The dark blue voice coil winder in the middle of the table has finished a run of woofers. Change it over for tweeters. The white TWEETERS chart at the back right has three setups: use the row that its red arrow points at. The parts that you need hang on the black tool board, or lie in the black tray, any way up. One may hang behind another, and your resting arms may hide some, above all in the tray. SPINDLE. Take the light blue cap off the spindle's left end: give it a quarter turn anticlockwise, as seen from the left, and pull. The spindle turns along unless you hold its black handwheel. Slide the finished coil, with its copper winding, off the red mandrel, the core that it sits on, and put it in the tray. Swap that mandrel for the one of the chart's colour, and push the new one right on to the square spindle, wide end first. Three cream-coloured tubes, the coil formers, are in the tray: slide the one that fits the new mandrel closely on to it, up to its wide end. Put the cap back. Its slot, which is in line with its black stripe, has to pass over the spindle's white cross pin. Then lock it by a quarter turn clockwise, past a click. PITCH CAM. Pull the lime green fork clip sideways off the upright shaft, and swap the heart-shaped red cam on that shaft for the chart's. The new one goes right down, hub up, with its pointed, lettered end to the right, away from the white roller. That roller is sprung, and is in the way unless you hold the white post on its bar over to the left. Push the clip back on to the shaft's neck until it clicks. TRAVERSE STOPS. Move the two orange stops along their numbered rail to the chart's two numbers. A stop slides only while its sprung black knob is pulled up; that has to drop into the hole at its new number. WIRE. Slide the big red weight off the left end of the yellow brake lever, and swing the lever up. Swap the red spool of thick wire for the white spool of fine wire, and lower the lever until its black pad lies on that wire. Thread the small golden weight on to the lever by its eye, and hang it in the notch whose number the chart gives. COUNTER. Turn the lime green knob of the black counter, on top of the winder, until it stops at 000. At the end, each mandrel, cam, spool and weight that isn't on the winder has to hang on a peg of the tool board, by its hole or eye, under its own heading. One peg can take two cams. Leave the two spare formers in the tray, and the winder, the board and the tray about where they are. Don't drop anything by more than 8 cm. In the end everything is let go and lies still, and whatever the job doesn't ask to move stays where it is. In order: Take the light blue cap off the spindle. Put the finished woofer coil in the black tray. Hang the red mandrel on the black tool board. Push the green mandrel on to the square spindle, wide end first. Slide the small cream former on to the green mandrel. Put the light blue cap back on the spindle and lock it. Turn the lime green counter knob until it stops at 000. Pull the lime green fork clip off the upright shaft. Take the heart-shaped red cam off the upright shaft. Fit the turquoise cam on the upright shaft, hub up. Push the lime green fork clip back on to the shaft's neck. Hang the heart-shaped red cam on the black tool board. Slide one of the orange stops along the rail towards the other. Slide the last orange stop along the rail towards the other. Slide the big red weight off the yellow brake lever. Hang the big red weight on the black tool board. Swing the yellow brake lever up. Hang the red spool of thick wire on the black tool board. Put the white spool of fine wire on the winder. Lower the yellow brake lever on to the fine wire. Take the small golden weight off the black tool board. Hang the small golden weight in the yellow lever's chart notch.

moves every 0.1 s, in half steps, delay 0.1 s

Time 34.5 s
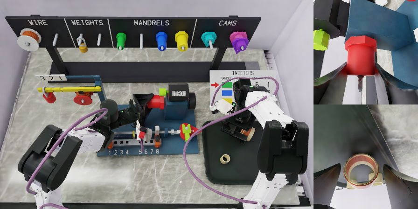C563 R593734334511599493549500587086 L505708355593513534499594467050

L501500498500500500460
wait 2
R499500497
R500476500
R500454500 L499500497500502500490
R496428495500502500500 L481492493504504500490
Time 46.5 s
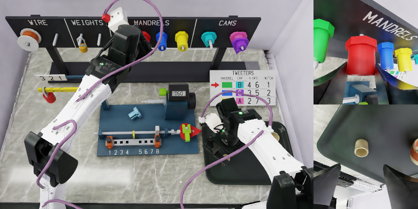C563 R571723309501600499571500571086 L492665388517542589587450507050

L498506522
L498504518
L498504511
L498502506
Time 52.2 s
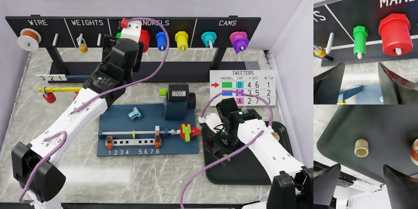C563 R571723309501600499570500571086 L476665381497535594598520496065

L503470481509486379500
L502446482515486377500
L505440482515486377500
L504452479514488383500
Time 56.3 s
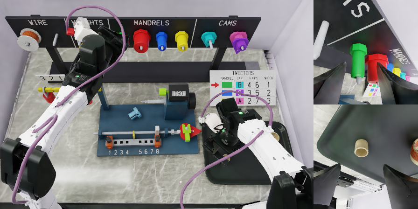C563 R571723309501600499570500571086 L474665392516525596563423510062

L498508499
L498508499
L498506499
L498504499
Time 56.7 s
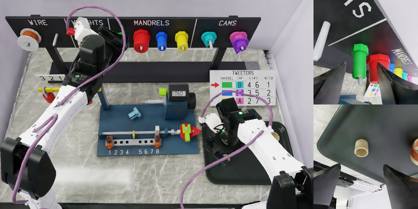C563 R571723309501600499570500571086 L473666392516525595564424510062

hold
hold
hold
hold
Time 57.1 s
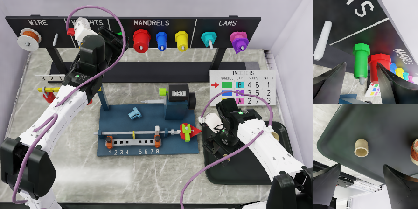C563 R571723309501600499570500571086 L473667392516526595564424510062

hold
hold
L500498500501498498460
L500500500501498498460
L500500500501500498460
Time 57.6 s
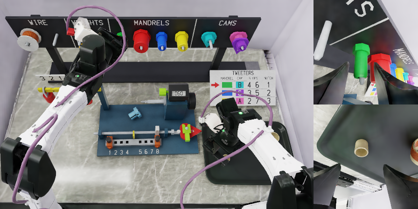C563 R571723309501600499570500571086 L473667392516526595564424510037

L503500499501500498477
L503500499501500498477
L500500500501498498477
hold
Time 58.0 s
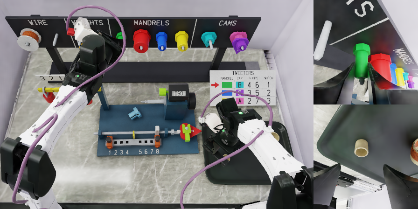C563 R571723309501600499570500571086 L473666392516526595564424510024

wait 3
L504492476502498497490
L504486453505498496490
L502484435
L502482420500498500490
L502486420
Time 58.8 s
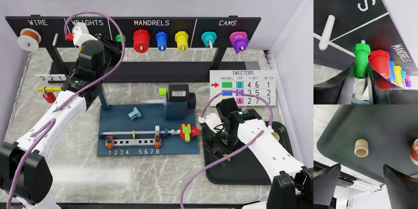C563 R571723309501600499570500571086 L473666388515524596562422509024

L499488423496498502490
L495494423493498503490
L494496420492498505490
L492502416490498505490
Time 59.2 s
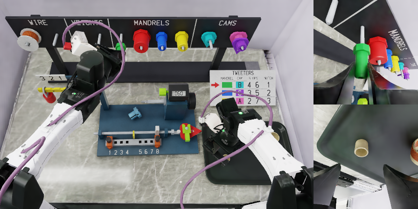C563 R571723309501600499570500571086 L474665378516524596562422509024

L490508412487498506490
L475462403488498507490
L460416393490498505490
L448378385494498506490
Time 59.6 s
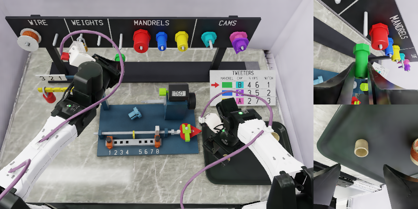C563 R571723309501600499570500571086 L473664366516529594564424512024

L443354382
L446358384502504508490
L452382386500510514490
L461414398502516523490
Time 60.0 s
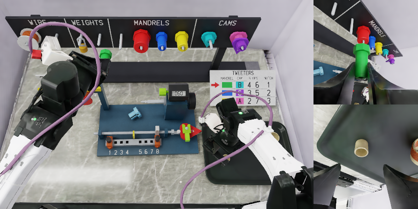C563 R571723309501600499570500571086 L466639351516523596562422508024

L466430409508522529490
L476460420511532538490
L485480428516538546490
L491488437526546552490
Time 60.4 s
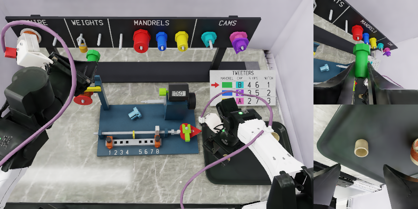C563 R571723309501600499570500571086 L461627340523519595570429498024

L502490442535552556490
L508512451541560565490
L514520459548566569490
L517532466555568574490
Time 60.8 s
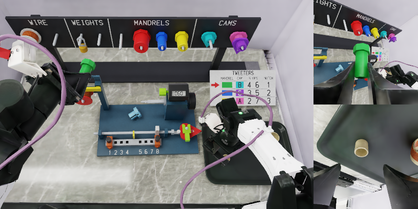C563 R571723309501600499570500571086 L459627333538514591582449473024

L521536468559568574490
L515546474555560566490
L507548481549552558490
L504530486536536540490
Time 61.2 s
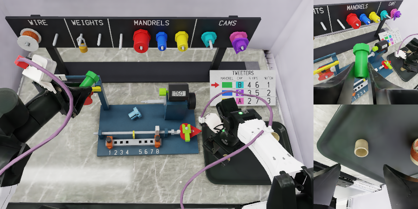C563 R571723309501600499570500571086 L460636330558513581581483444024

L508508488524526525490
L510492488517518514490
L508488488512512508490
L504492491509508504490
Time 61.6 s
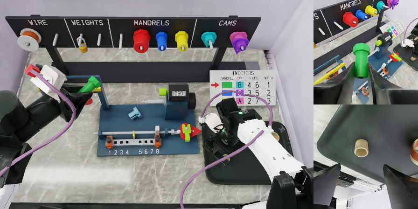C563 R571723309501600499570500571086 L460639330565512575576499435024

L501494491507506504490
L500494493505504503490
L502498494
L500500496
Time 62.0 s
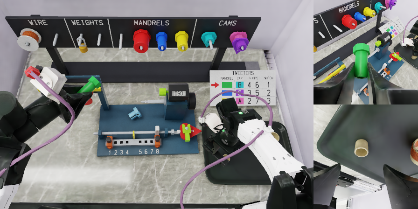C563 R571723309501600499570500571086 L460638329567511574574503433024

hold
L508510488527522517490
L517516478555544536490
L517532473575554546490
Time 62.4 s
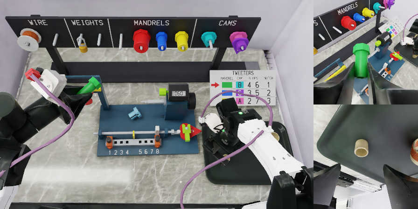C563 R571723309501600499570500571086 L461639328569510571571509430024

L517532473584558547490
L517532473589556543490
L515532474593556541490
L513540480589552536490
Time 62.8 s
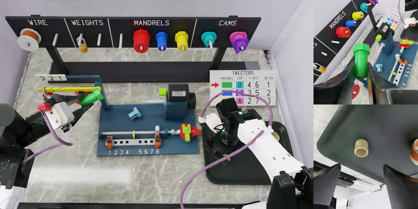C563 R571723309501600499570500571086 L461647325584504554547547425024

L511548486585550534490
L512554493577544528490
L512560500569540526490
L513566506558534521490
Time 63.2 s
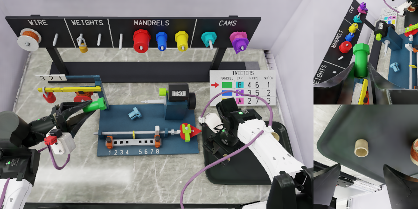C563 R571723309501600499570500571086 L462655323594500535521578442024

L515568510552530519490
L520572517542524515490
L524576522536522514490
L524580530530518510490
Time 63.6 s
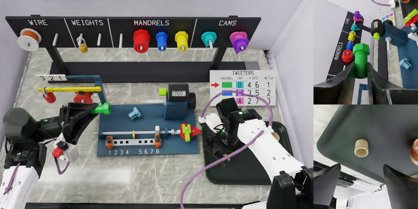C563 R571723309501600499570500571086 L464664325598502522507592462024

L526582533523514508490
L528584542517510506490
L528580549516504505490
L529578555509502504490
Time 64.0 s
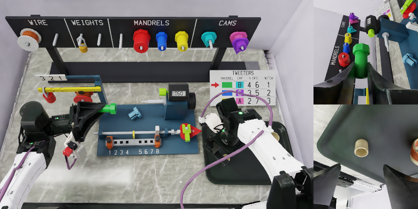C563 R571723309501600499570500571086 L467676331599504516501596473024

L529578559
L530574564
L530566572
L532564573
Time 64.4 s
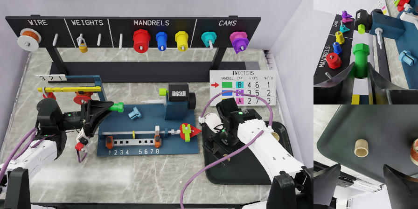C563 R571723309501600499570500571086 L471689339599504513499597475024

L529562576503494499490
L533570571498494499490
L532576568494496498490
L526562560494494498490
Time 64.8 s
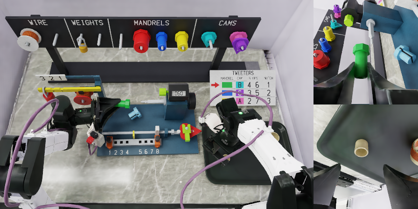C563 R571723309501600499570500571086 L475701348599505513499597477024

L521546552493492500490
L531522537494490501490
L548508526496488500490
L541506510494492501490
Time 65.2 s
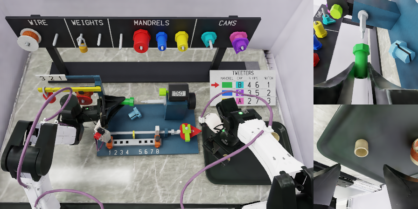C563 R571723309501600499570500571086 L479707353599504514499597477024

L522510500493496500490
L501514503490494501490
L495516504490494501490
L495518504489494502490
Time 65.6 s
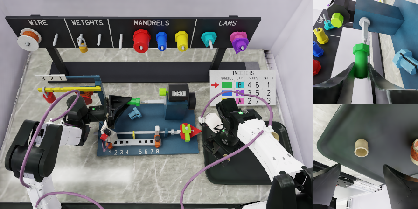C563 R571723309501600499570500571086 L484706353599504513499598480024

L495518504487494501490
L495518504487494501490
L495518504487494501490
L495518504487494501490
L497516505489496502490
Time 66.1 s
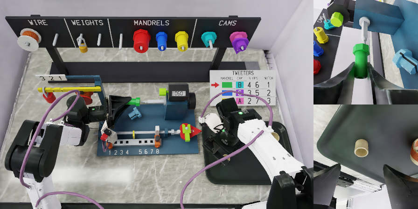C563 R571723309501600499570500571086 L484706353599504514499598480024

L498512503490498501490
L499508502493498500490
hold
hold
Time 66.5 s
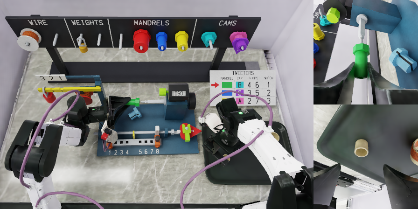C563 R571723309501600499570500571086 L483708353599505516499597475024

hold
hold
L509500501502496501490
L518498505502492501490
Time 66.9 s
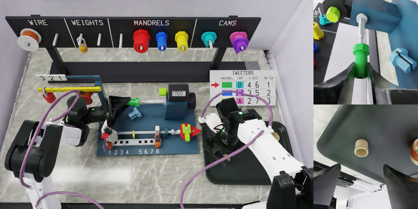C563 R571723309501600499570500571086 L483708353598505517499597474024

L524498504502492501490
L530494498
L528494494
L520492494503502499490
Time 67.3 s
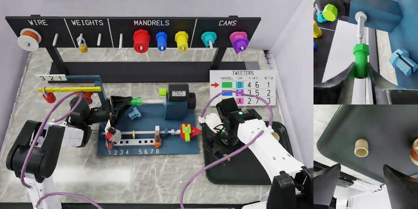C563 R571723309501600499570500571086 L485708354598506520499597474024

L520494494
L519494493
L518494495
L516494494
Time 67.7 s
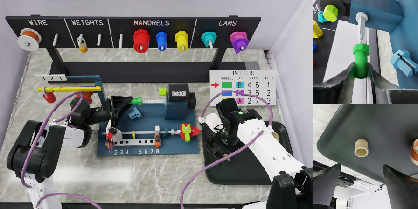C563 R571723309501600499570500571086 L485708354598506521500597475024

L516496494
L516496494
L512496496
L503496499
L494496506
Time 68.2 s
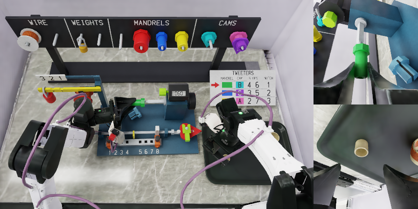C563 R571723309501600499570500571086 L488708353598506519499597474024

L493496507
L493496507
L494496506
L498496503
L498496503
L498496503
L498496503
L496496502
L496496502
